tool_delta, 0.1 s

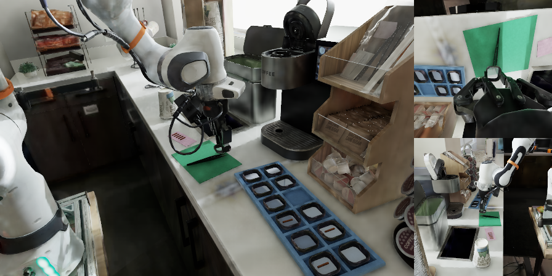R 10 417 695, 10 99 4, -33 0 94, 41. Camera 468, -4 49 87, 100 9 0

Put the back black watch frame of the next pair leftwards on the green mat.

R515539493501499503460
